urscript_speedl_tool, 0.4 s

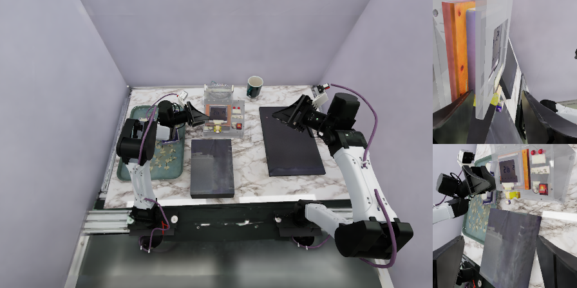R 239 551 426, -61 33 72, 65 73 21, 77. L -48 718 546, 92 6 38, 19 -93 -33, 51. Camera 851, 0 87 49, 100 0 0

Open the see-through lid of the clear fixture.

speedl(in_tool([-0.042, 0.003, 0.081, 0.48, -0.25, 0.85]), a=5) # right
rq_move(36) # right
speedl(in_tool([0.039, 0.152, -0.010, 0.18, -0.05, -0.47]), a=5) # left
rq_move(109) # left
